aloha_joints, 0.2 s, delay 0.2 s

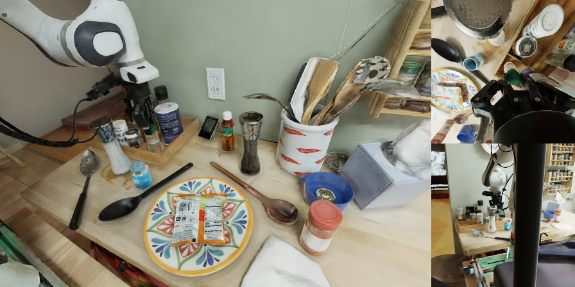R joints 54 -3 -55 -140 -3 140 57, 480 -6 121, 0 0 -100, 84 55 0, 42. Camera 108 -494 449, 68 43 -59, 48 -87 -8
[0.940, -0.047, -0.955, -2.444, -0.054, 2.439, 0.987, 0.47]

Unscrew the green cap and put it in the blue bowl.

[0.947, -0.033, -0.959, -2.432, -0.050, 2.431, 0.987, 0.02]
